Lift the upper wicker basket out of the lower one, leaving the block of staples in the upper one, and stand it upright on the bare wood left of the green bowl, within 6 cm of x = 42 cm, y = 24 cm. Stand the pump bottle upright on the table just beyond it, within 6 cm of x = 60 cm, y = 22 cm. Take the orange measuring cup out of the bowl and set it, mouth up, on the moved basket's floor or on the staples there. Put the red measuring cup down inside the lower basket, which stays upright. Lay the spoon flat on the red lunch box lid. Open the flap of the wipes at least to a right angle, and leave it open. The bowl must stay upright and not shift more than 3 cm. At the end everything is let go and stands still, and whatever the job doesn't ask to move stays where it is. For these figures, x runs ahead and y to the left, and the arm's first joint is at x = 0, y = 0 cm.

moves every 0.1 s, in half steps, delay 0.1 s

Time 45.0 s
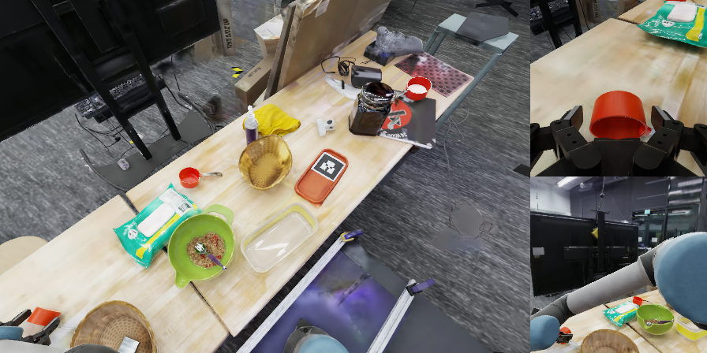C559 R350688254518558580598500479078

R503506507
R503504507
R503504505
R503502505
R501502504
hold
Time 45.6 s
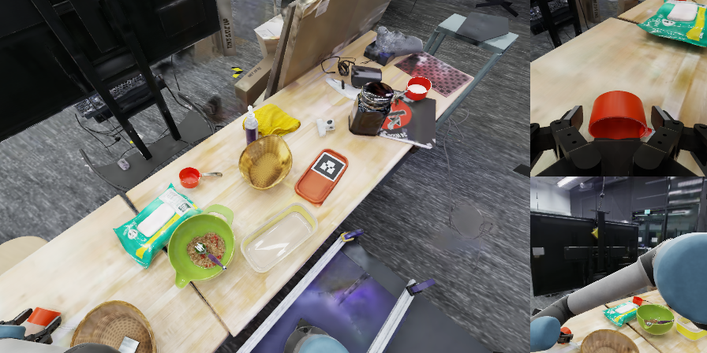C559 R350688255518558580598500479078

hold
hold
hold
hold
R500500500500500500460
R500500500500500500460
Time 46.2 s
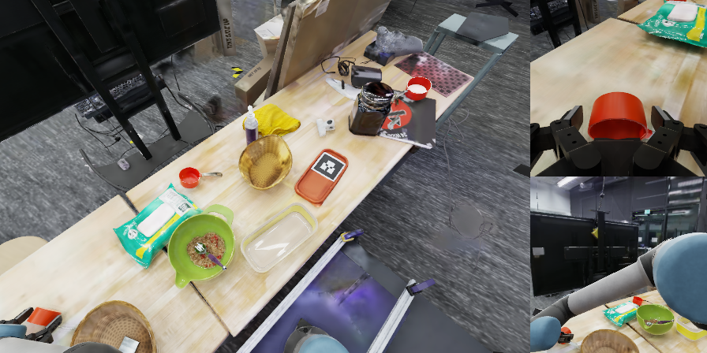C559 R350688255518557580598500478078

R500500500500500500460
hold
R500500500500500500460
R500500500500500500460
R500500500500500500460
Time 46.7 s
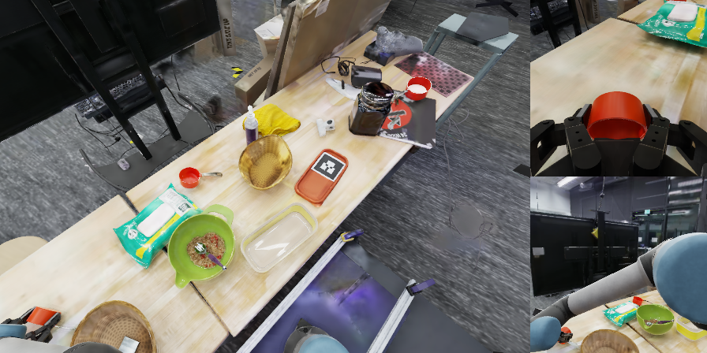C559 R350688255518557580598500478057

R500500500500500500460
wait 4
R500470500
R500442500
R502404498
R504370499
R515370494489500506490
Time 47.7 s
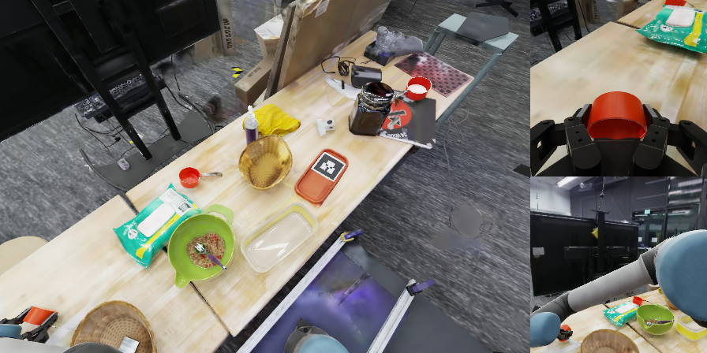C559 R351682255518557580598499478057

R526378492476500508490
R541396487460500512490
R552412482449500514490
R560422480440502516490
R565428476436502518490
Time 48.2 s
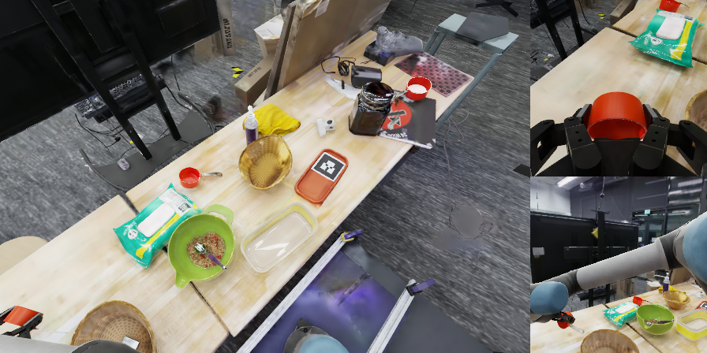C559 R356667254516571569598499478057

R567430475434502517490
R569430475434502519490
R569430473434502519490
R569430473434502519490
R569430473434502519490
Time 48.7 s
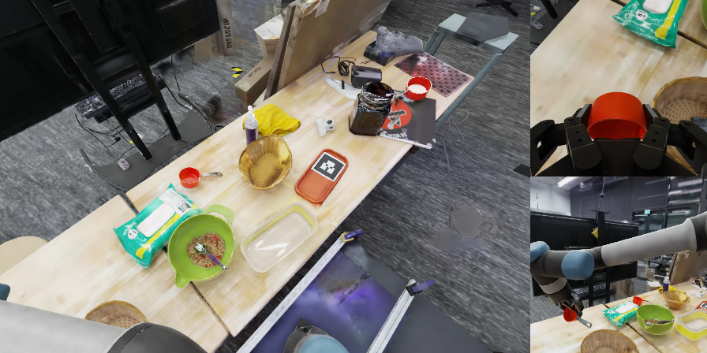C559 R366658250510591540597500477057

R569430473434500519490
R569430473434500517490
R571430473434500517490
R571428473434502517490
R571428473434502517490
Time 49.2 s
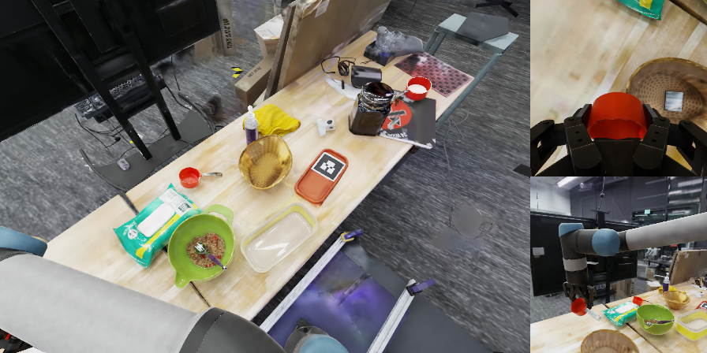C559 R376648247501600507597500476057

R571428473434502517490
R571428473434502517490
R571428473434502517490
R569428473434502519490
R567430473436502518490
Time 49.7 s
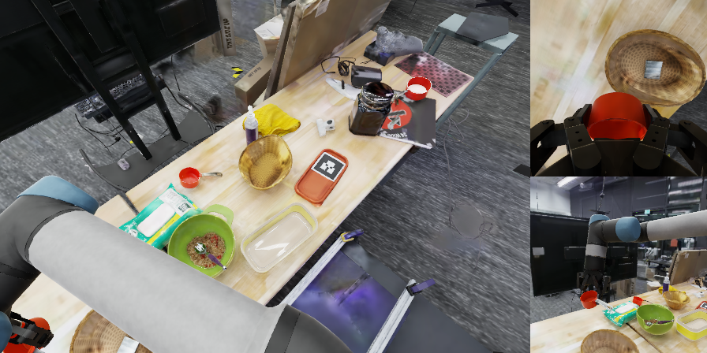C559 R387639243493596472597500475057

R565432474436502518490
R550448480453502513490
R535462486468502509490
R520476491483502505490
R511484494491502503490
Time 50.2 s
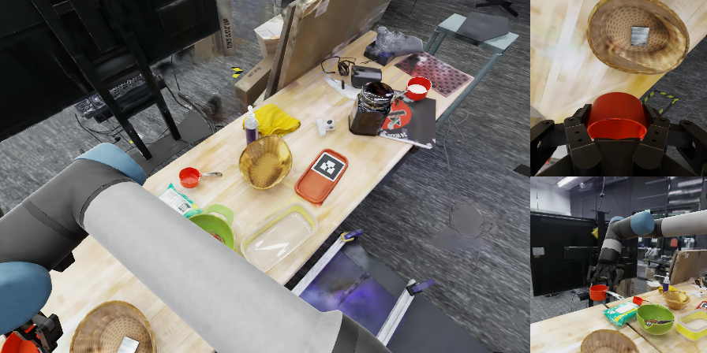C559 R394631241487585449597500474057

R507490497
R505492497
R502494498
R500496498
hold
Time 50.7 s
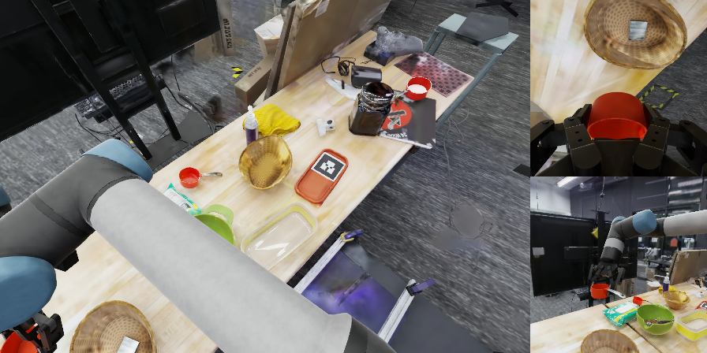C559 R395630240486584448596500474057

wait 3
R498516502
R493552507
R488606512500502500490
R488666514500504500490
R494718511500506500490
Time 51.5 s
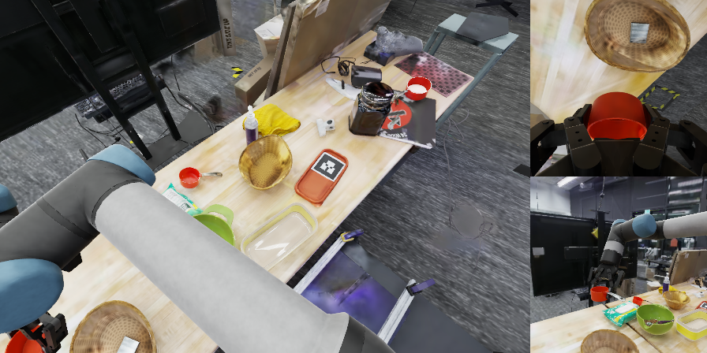C559 R394637241486584448596500473057

R507752505500508500490
R510702502500506500490
R524704492498508500490
R535690484498508500490
R542678479498506500490
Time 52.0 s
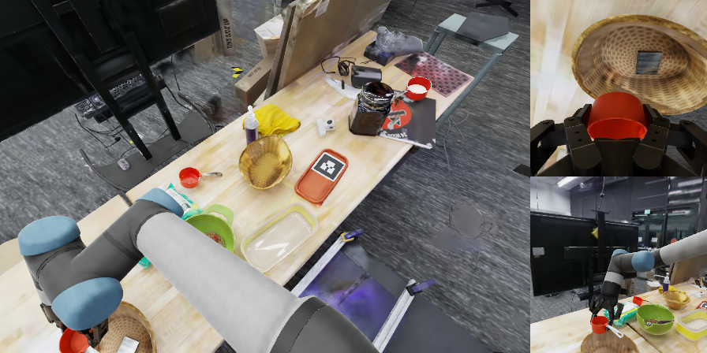C559 R395669241484584449595500470057

R540644478
R529600483
R520562489
R511534494
R507518497
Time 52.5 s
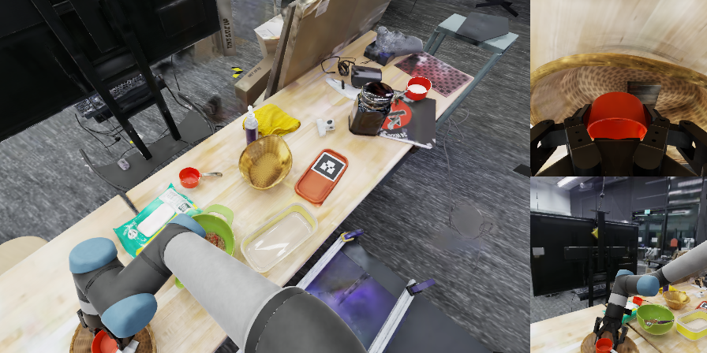C559 R400686239483584449595501469057

R502510498
R502508500
R500506500
R500504502
hold
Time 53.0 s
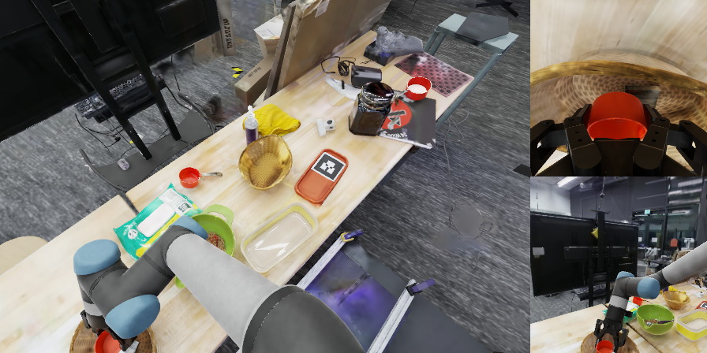C559 R400687239483584448595500468057

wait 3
R500500500
R500502500500502500490
hold
R500504500
R500506500
R500504500
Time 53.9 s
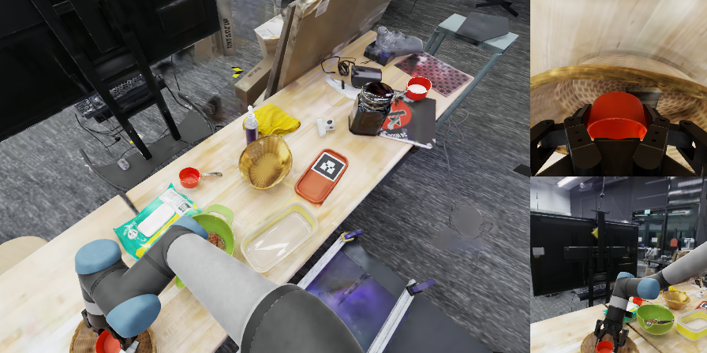C559 R400688239482584448595500468057

R500506500
R500506500
R502506498
R502508498
R502508498
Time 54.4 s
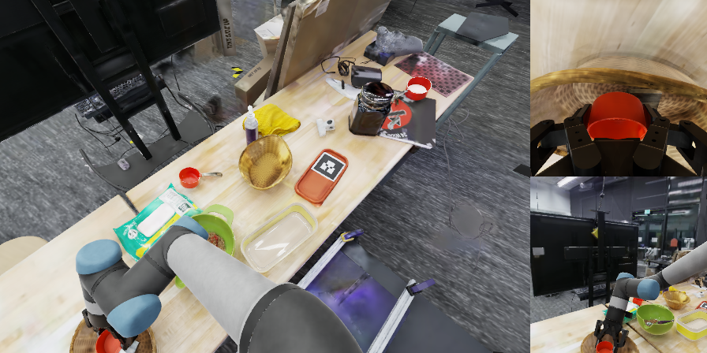C559 R400688239482584448595500467057

R500506498
R500508500
R500508500
R500506498
R502508498
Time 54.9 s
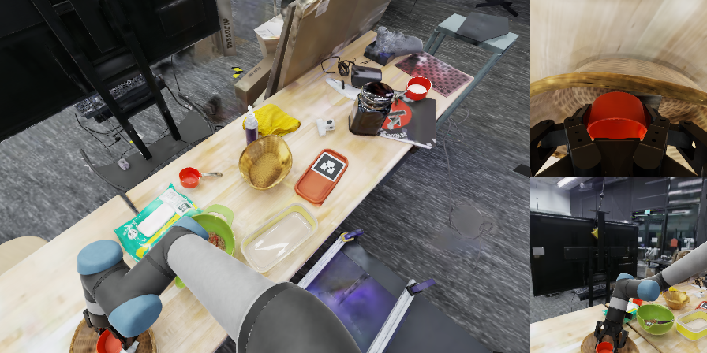C559 R400689239482584448595500467057

R502508498
R502506498
R500508498
R500508498
R500506500
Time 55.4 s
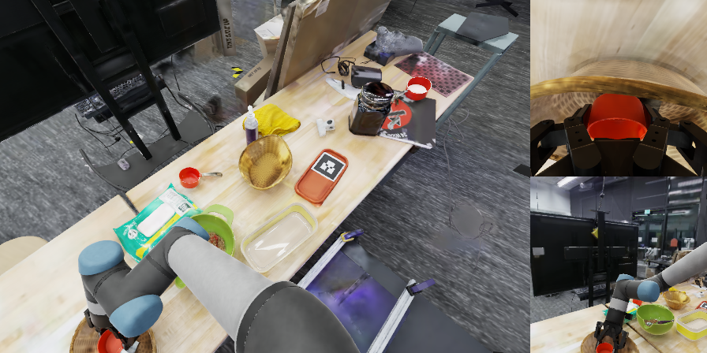C559 R400690239482584448595500467057

R500508498
R500500500
hold
R502498500
R502496500
hold
R502496500500500500514
R502496500500500500513
R500498500500500500513
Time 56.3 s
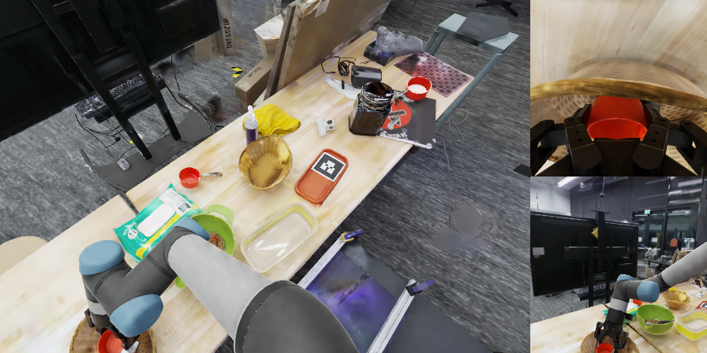C559 R400690239482584448594500467057

R500498500500500500513
R500498500500500500510
hold
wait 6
R502474511
R505450521
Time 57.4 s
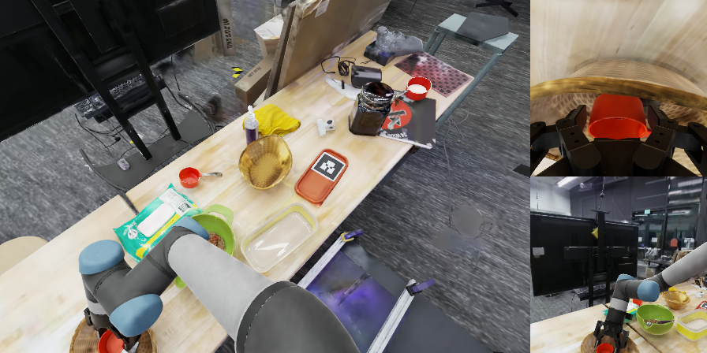C559 R400690239482584448594500467070

R508414528
R509386532
R511380530502498500500
R512384528502496500500
R515402531506486501479
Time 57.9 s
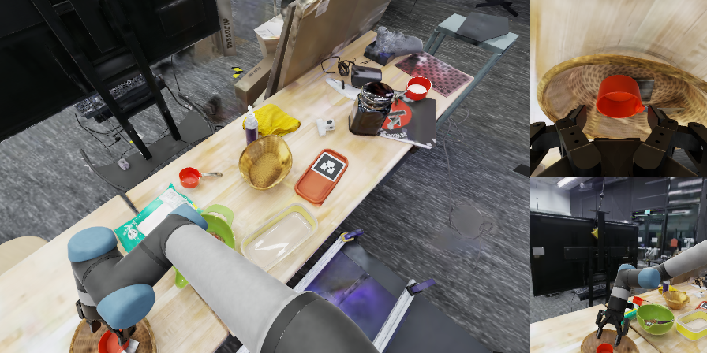C559 R401676243482584448595500468070

R521420534508478501479
R524436538510472502464
R525448543510470502464
R521464534508476501478
R514478525504484501485
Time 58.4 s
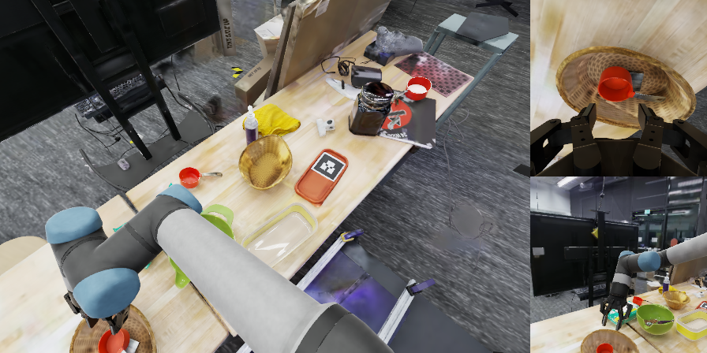C559 R404665249488586450598502479036

R508488513502490500500
R505494507
R503498505
R502500502
hold
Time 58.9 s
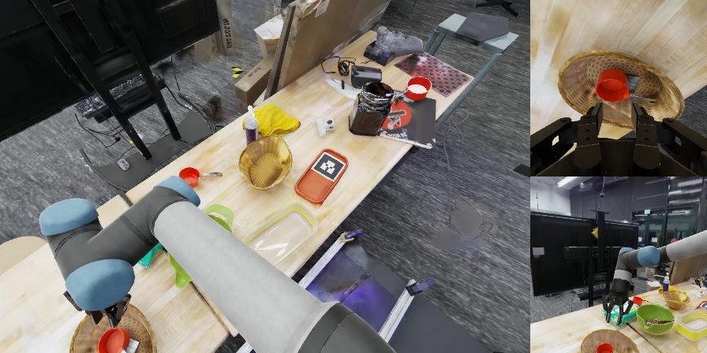C559 R405663250490586451599502484034

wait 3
R502502502502500500500
R508504512504494501500
R520508526506486501500
R536512542510476502500
R551514559514466502500
R566516576516456503500
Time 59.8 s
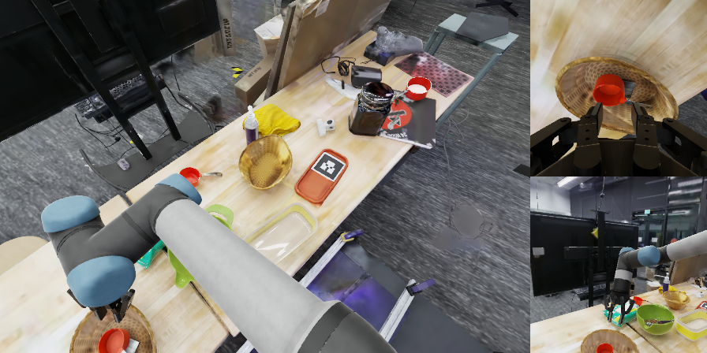C559 R408664254493588453599503490034

R581516588518446503500
R593514599516438501500
R604510605514430500500
R614506608512426498500
R620504609509422495500
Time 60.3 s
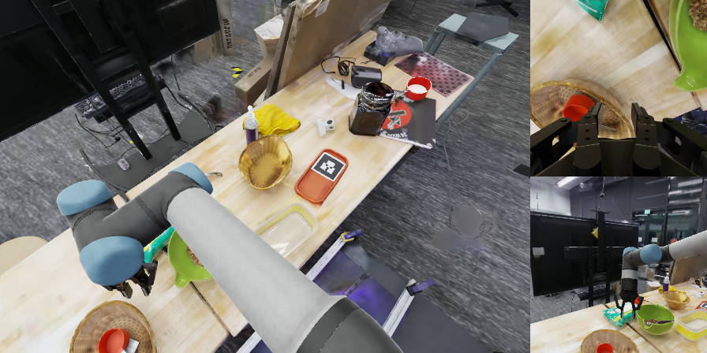C559 R421666268505592460598504521034

R624500606505422495500
R623496602501422492500
R620492595497426491500
R615490586495430491500
R605488576493436493500
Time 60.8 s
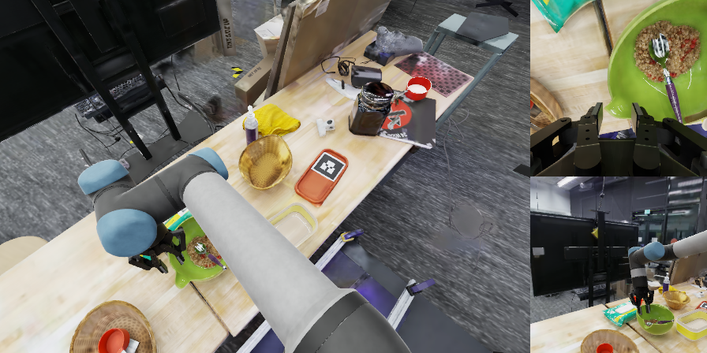C559 R439666283523592468582500558034

R593488564491446492500
R575488551491456492500
R555490537493468495500
R535492524496480497500
R520496513498488498500
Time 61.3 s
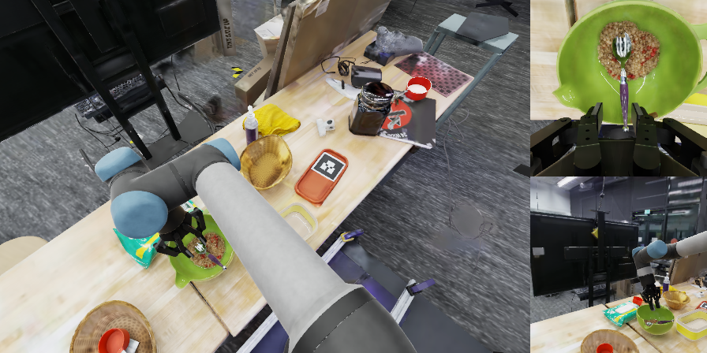C559 R451664292534590471565500576034

R511498506498494500500
R506498503
hold
hold
hold
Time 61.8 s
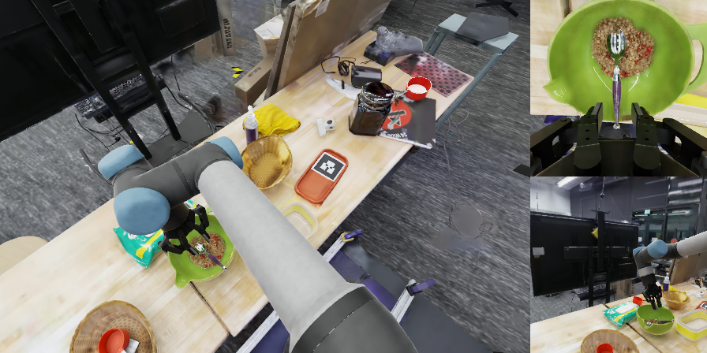C559 R453664293535589471563501577034

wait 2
R510532491
R531590473500498500500
R545620461
R540606464
R531576473
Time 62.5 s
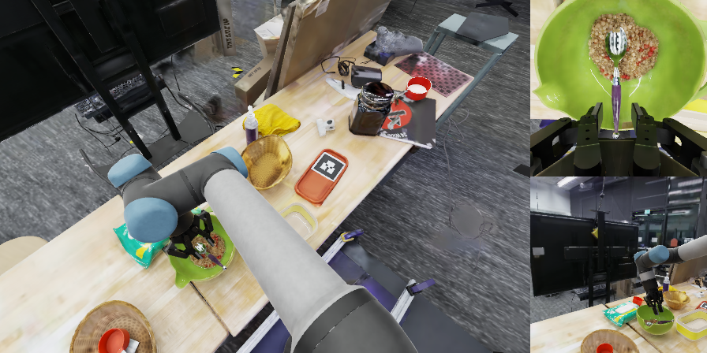C559 R456674290535589471563501578034

R519544483
R510524489
R505512495
R503506496
hold
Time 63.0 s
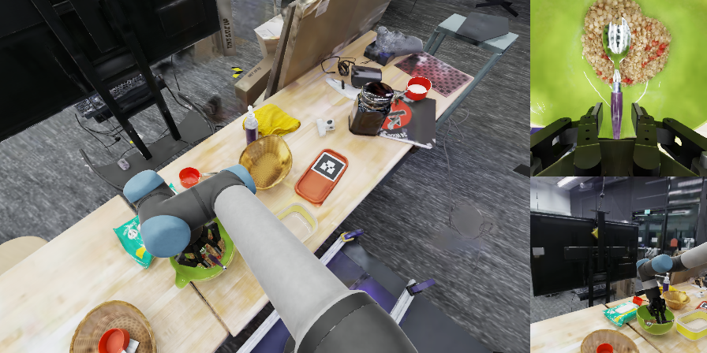C559 R458680288535589471562501578034

hold
R498496502
R498496502
R498496502
R498496502
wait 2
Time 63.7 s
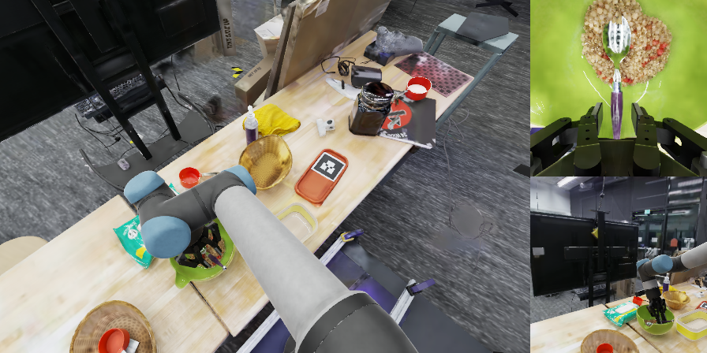C559 R458679288535589471562501578034

hold
hold
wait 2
R500502500500498500466
R500502500500498500466
R500502500500498500466
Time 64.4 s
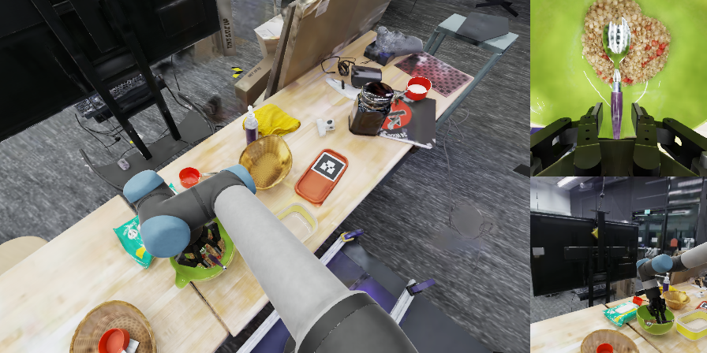C559 R458679288535589471562501578034

hold
R502502500500500498481
R502502498500500498486
R502502498500500498486
R502502498500500500486
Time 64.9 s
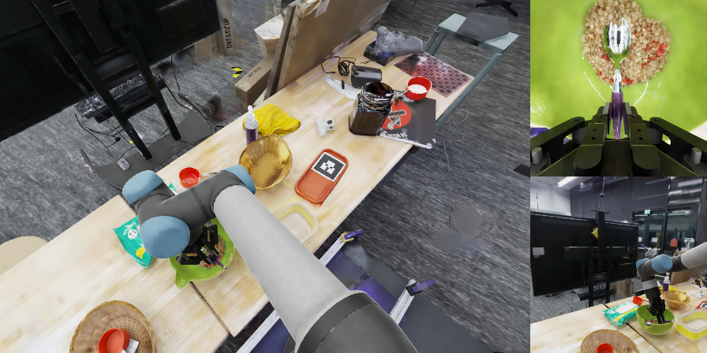C559 R458679288535589472562500579014

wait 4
R500478498
R500454500
R510418502502504500490
R519388505504508501490
R544374513510520502490
R566368519516532503490
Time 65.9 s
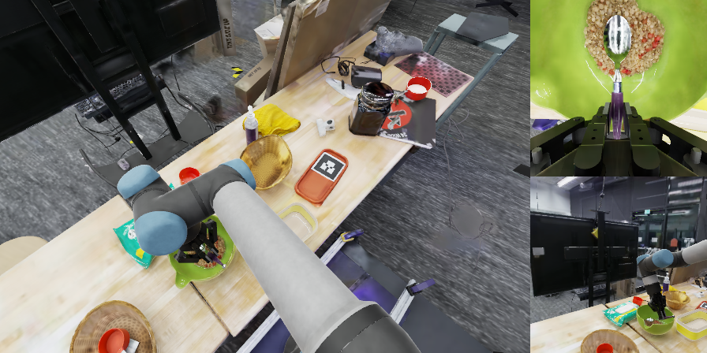C559 R459670288535589472563500578014

R585370524519542505490
R595374526521548506490
R589392525519544505490
R580406521517538505490
R556434515513528504490
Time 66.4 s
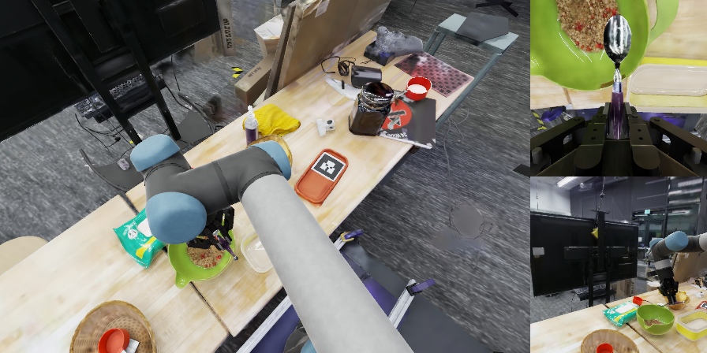C559 R472652292527593474578495563014

R535456510508518503490
R519474505506510503490
R510486502502506500490
R504490501
R502494500
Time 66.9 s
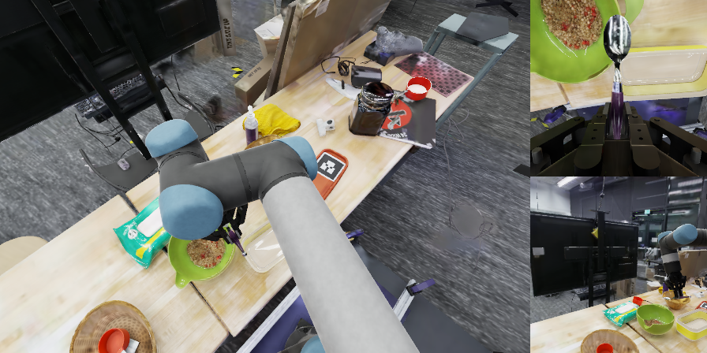C559 R476647293525594475582493557014

R502494500
hold
hold
hold
hold
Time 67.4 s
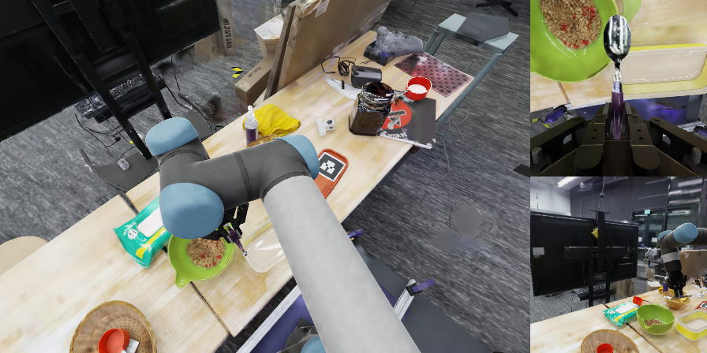C559 R476646293524594475583493556014

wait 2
R502506512502504500490
R511516544508518503490
R529532594517538505490
R556550651527562507490
R592566702537584506490
R636578742544604505490
R620564694536584504490
